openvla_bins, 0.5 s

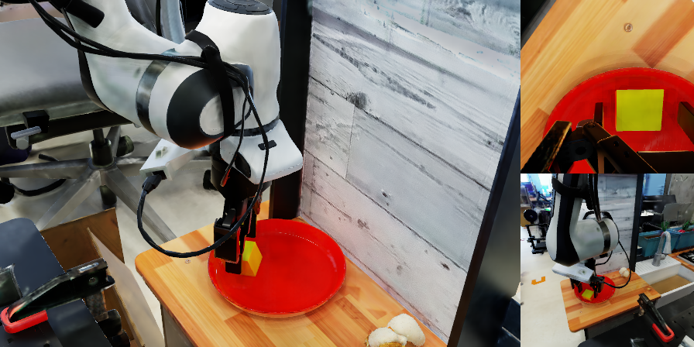R -25 104 888, -1 82 58, 22 -56 80, 71. Camera 619, 0 -82 -57

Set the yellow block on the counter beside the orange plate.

128 128 128 127 128 128 50
